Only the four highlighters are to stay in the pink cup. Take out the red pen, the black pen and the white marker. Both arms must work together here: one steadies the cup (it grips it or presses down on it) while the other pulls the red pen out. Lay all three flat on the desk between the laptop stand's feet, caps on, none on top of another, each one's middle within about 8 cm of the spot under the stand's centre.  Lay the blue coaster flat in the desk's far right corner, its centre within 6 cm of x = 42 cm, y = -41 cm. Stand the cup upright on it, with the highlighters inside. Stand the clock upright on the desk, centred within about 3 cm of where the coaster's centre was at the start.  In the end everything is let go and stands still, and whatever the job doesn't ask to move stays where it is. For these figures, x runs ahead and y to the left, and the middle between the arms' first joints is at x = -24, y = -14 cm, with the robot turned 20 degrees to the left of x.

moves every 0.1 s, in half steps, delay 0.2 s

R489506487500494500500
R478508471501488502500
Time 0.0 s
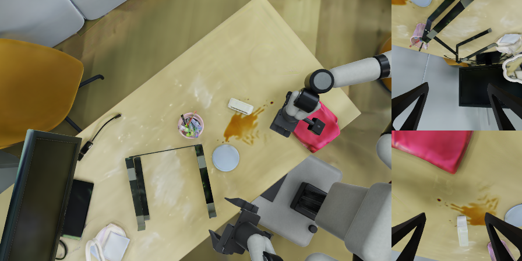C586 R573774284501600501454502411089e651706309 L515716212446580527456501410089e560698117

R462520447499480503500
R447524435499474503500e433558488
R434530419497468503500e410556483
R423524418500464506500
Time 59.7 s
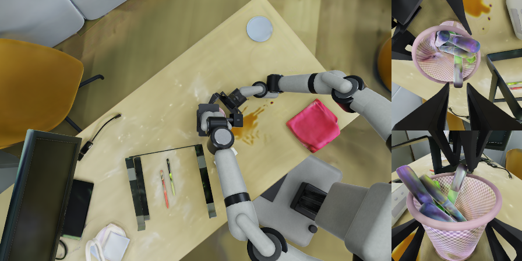C586 R513790281426518435434499575084e607722294 L506775278484599500501500400025e541690198

L500500500500500500490
L500500500500500500491
L500500500500500500494
L500500500500500500495
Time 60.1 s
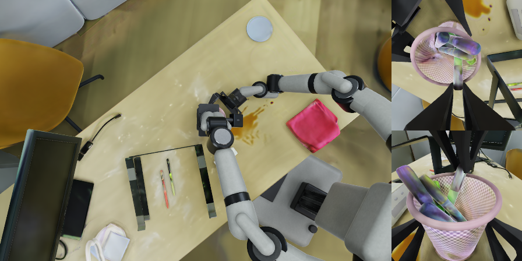C586 R513790281426518435434499575084e607722294 L506776278484599500501500400014e541691198

L500500500500500500495
L492484501500500500505
L481470500
L468448498
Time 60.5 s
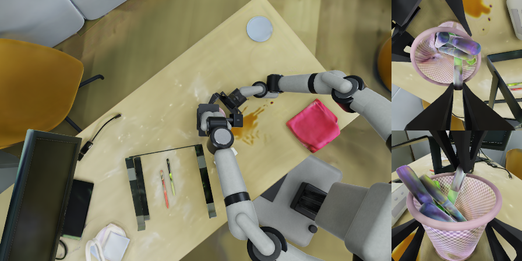C586 R513790281426518435434499575084e607722294 L506776278484599500501500400013e541690198

L457432497
L454416494
L452410488
L462412481
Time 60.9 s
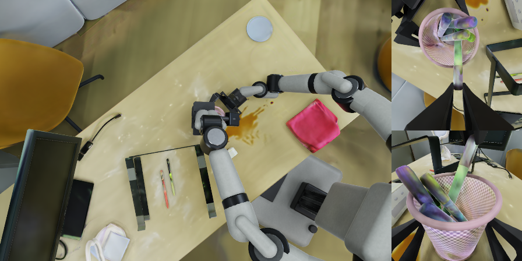C586 R513790281426518435434499575084e607722294 L501766278484599501500501400013e541687199

L470418474
L481440475
L488456481
L499478492
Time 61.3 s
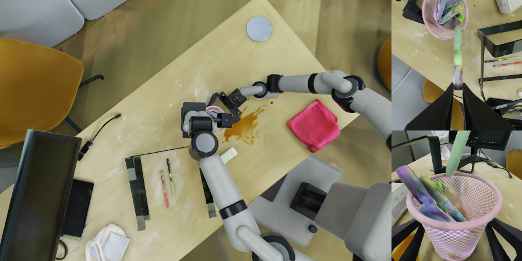C586 R513790281426518435434499575084e607722294 L494751275484599500501500400013e541681197

L501488496
L501494497
L499494498
L499496496
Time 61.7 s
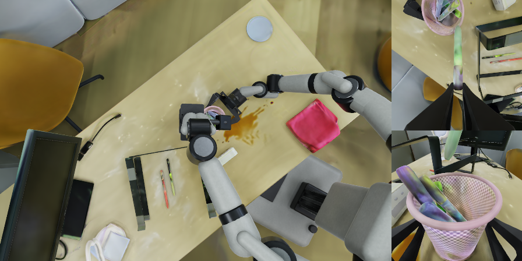C586 R513790281426518435434499575084e607722294 L493747273484599500501500400013e541679195

L499496496
L499496498
hold
hold
hold
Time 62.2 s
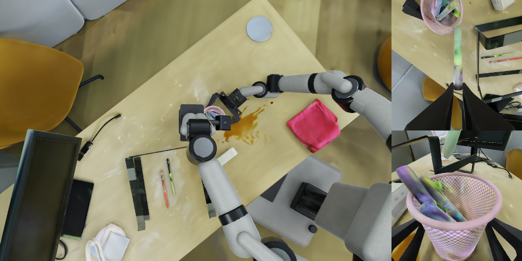C586 R513790281426518435434499575084e607722294 L493747273484599500501500400013e541678195

hold
L496500489505490496500
L490502476510482491500
L474506454516468484500
L465512438521460481500
L463512430524454477500
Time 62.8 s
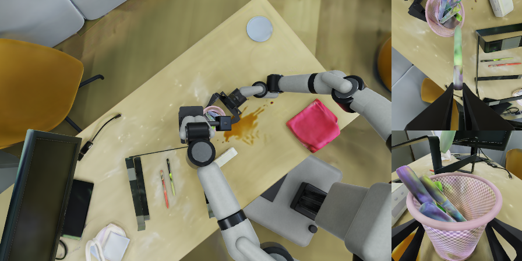C586 R513790281426518435434499575084e607722294 L493746271489599504509505400013e540678191

L463518426524452477500
L463518426524452477500
L464516428526452475500
L464518428526452475500
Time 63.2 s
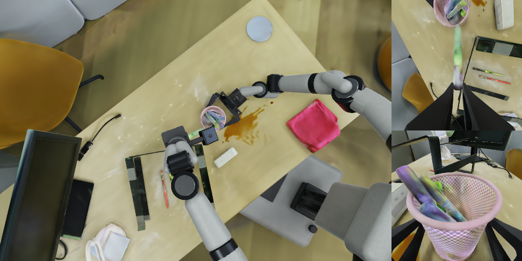C586 R513790281426518435434499575084e607722294 L487746259501598520540518410013e538678177

L466520427524452476500
L469522430524452477500
L473528429526452477500
L480546426524452476500
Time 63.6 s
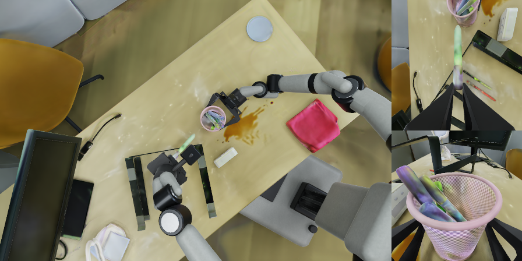C586 R513790281426518435434499575084e607722294 L481748246509592539569522431013e538680163

L485560423524452476500
L502578430522456478500
L513594431519460479500
L527612434516464478500
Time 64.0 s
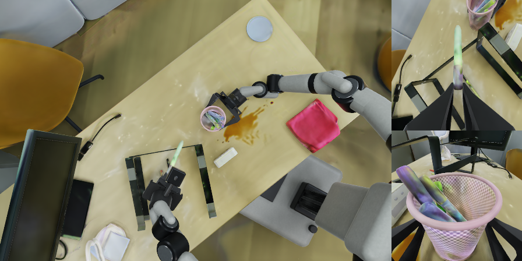C586 R513790281426518435434499575084e607722294 L478755234507581559590520461013e539684151

L532618437517466480500
L535618440515466482500
L535618440515468481500
L530602450513472483500
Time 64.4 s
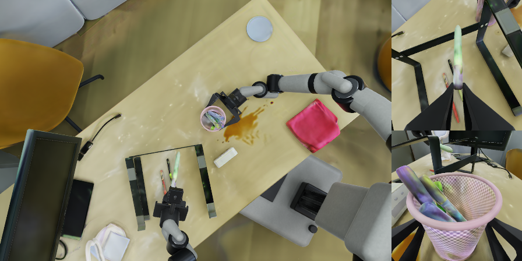C586 R513790281426518435434499575084e607722294 L482777221500570571599509490013e542693142

L524590458510476486500
L511574469504486492500
L502562480499494498500
L498538494
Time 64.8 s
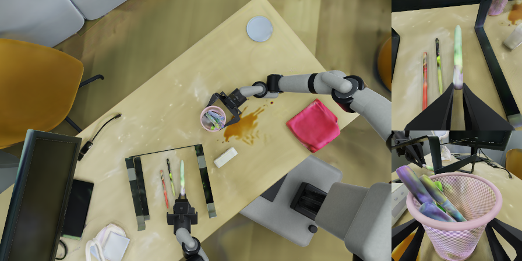C586 R513790281426518435434499575084e607722294 L489793215498564577600500503013e543702139

L502520506
L498512501500498500514
L494508496498498501514
L499508496498498501510
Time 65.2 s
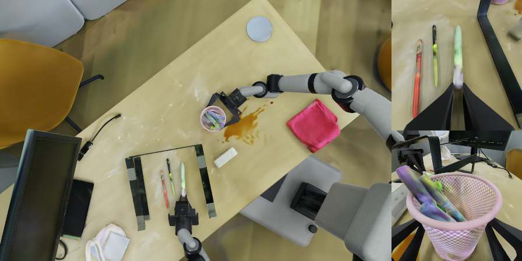C586 R513790281426518435434499575084e607722294 L489798213497564577600499504015e543706139

L499508498
L499508498
L501508497
L501508496
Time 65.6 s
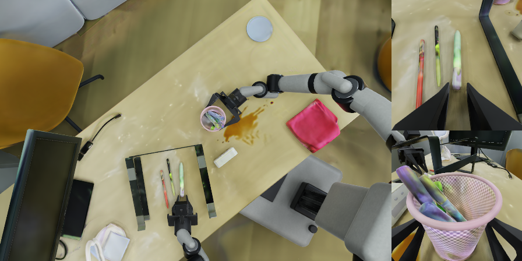C586 R513790281426518435434499575084e607722294 L488798213496564577600500505026e543706140

L501506496
L499504498
hold
hold
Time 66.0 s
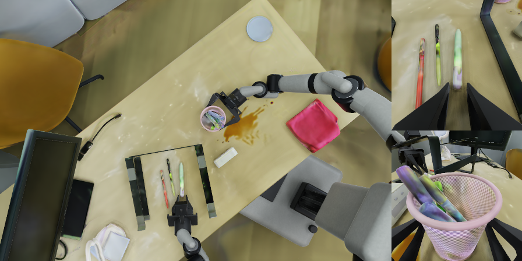C586 R513790281426518435434499575084e607722294 L488799213496564577600500506026e543706139

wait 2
R500484500 L501482489
R500468500 L500462481
R501460510500504500500 L501428470
R498454532501508502500 L496398470
R506468544501512502500 L496378468
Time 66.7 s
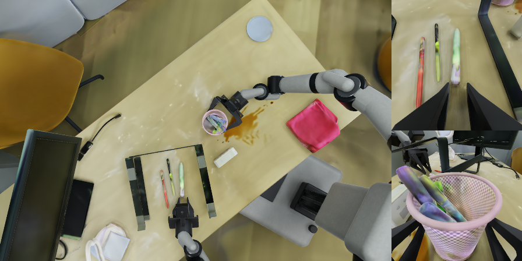C586 R515789278428518433432501573084e608720295 L489796211496565576600500506026e544703137

R516486549502516499500 L497376465
R527496563500522500500 L500388466
R531494576501526502500 L501396472
R538494599501534502500 L503426478
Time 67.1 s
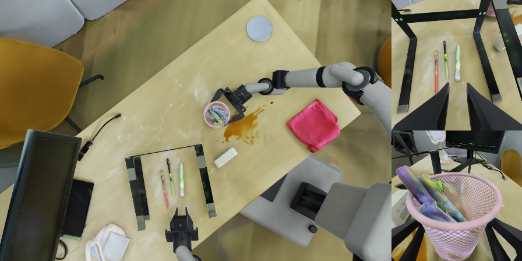C586 R517784285423519439438501578084e612715299 L488773205495564576600500506026e550688131

R545496607500536500500 L504448486
R552496614500538500500 L506476494
R554498615501540502500e556496518 L508490499
R556500614501540502500e554500516 L509498501
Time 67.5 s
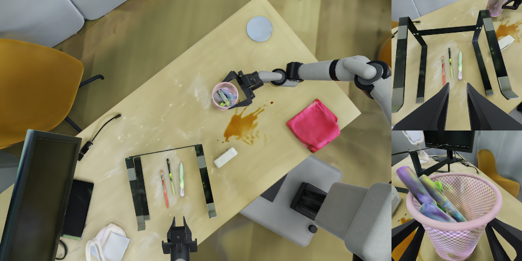C586 R524783303412518457456500590084e620713302 L487760201494564576600502507026e555679127

R557502616500540500500 L509500501
R557502616499540498500 L509500501
R551492618501540502500 L506500500
R551488618503540503500
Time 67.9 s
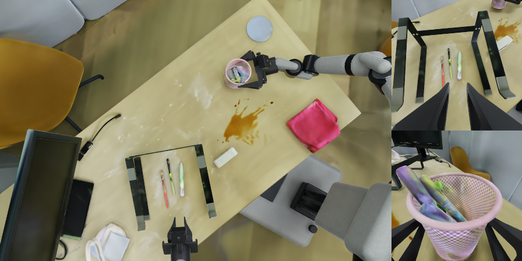C586 R536785324404519481481501598084e629712305 L487759201494564576600501506026e555679127

R553490619503540501500
R553492617503538501500
R553496611503536501500
R545498593500532500500e520510504
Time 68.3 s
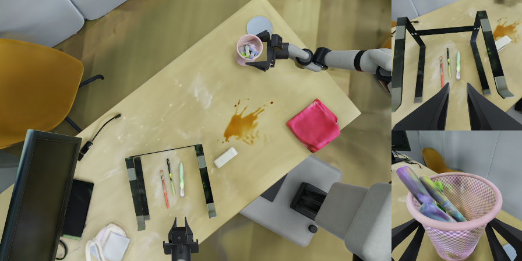C586 R545783346402518506506500600084e633712306 L488759201495564576600501506026e555679127

R540498579500528500500e518510503
R534502560500520500500
R526510548500516500500
R517516539501510502500
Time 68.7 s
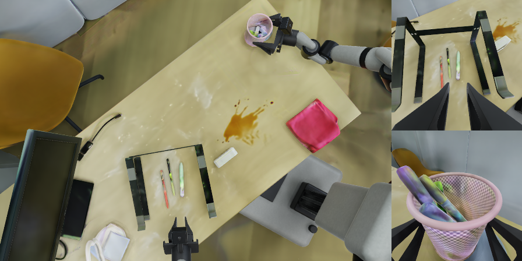C586 R553783362405518525526500597084e636714306 L488759201495564576600500506026e555679127

R508526525
R502528512
R503520510
R501508508
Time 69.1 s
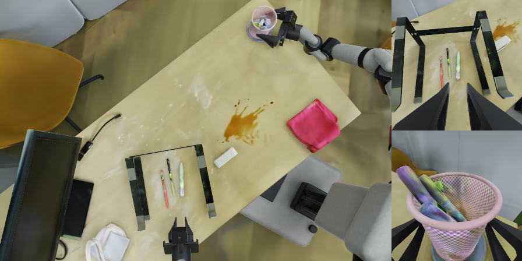C586 R557787370407518531531499595084e634718305 L488759201495564576600500506026e555679127

R501506508
R497500505501500502514 L500500500500500500540
R499500503500500500506 L500500500500500500540
R499498503500500500505 L500500500500500500540
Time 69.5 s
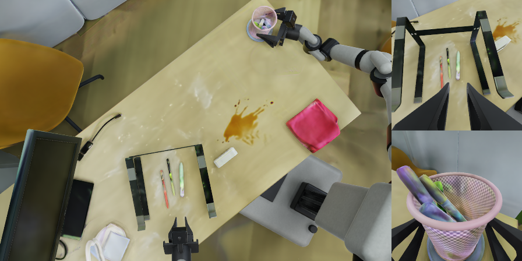C586 R558789371407518531531499595084e633721304 L488759201495564576600500506033e555679127

L500500500500500500531
L500500500500500500519
L500500500500500500507
hold
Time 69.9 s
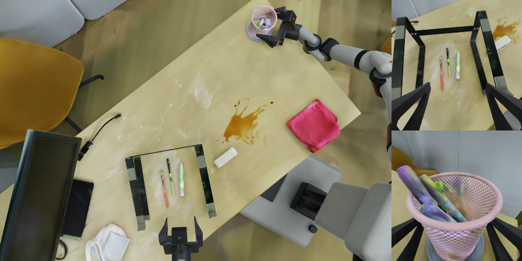C586 R557789371407518531531499595088e633721304 L488759201495564576600500506086e556679127

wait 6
R508500499
R516500499
R524500496
R532502494
R548502486
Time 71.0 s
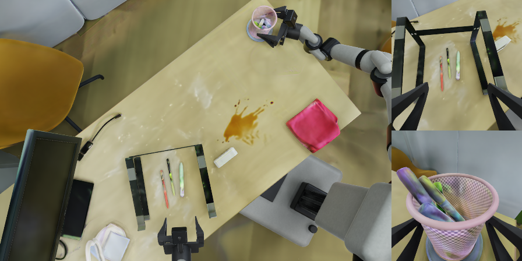C586 R558789372406517531531499595088e634720305 L488759201495564576600500506089e556679127

R564500483
R571486485
R568472490
R555448495
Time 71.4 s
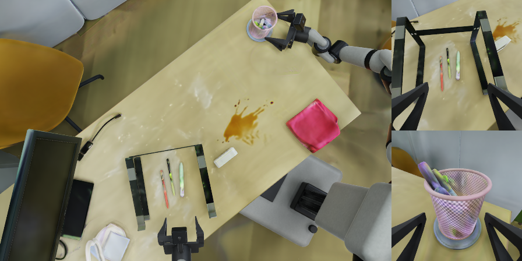C586 R567788367406517529529500596088e640717305 L488759201495564576600500506089e556679127

R545436496
R530436503
R523452507
R516480503
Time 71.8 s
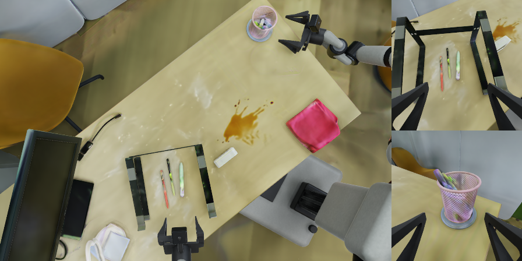C586 R576781364406519529529500596088e648707307 L488759201495564576600500506089e556679127

R509494501
R505498503
R505498503
R505498503
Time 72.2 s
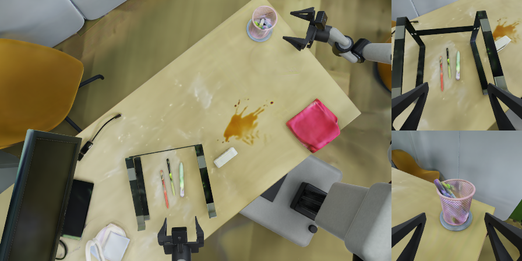C586 R578776365406518529530500595088e650702307 L488759201495564576600500506089e556679127

R505498503
hold
hold
hold
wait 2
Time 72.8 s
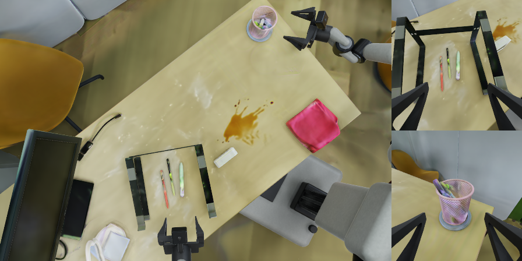C586 R579776365406518530531500595088e650702307 L488759201495564576600500506089e556679127

hold
hold
hold
hold
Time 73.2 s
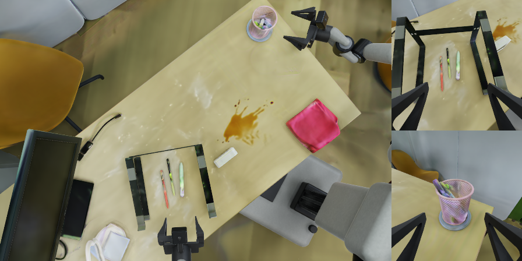C586 R579776365406518530531499595088e650702307 L488759201495564576600500506089e556679127

hold
hold
hold
hold
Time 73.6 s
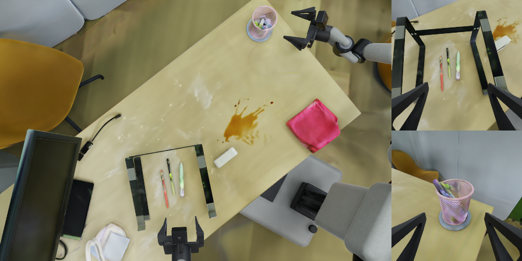C586 R579776365406518530531499595088e650702307 L488759201495564576600500506089e556679127

hold
hold
hold
hold
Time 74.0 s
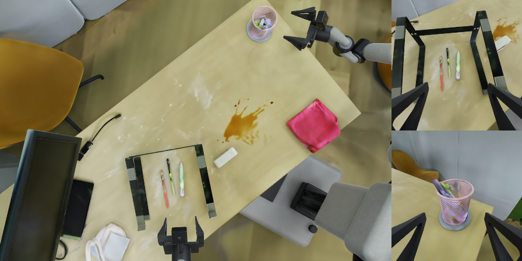C586 R579776365406518530531499595088e650702307 L488759201495564576600500506089e556679127

done
